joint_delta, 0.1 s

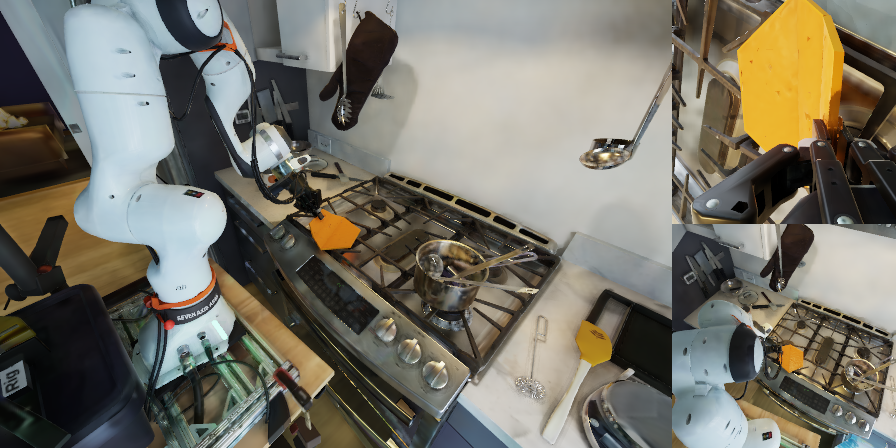R joints 35 12 -12 -139 -51 132 50, 456 65 96, 16 -60 -78, -21 75 -62, 10. Camera -70 -517 630, 59 56 -59, 68 -73 -1

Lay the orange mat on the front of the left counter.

R468408478475492477425490
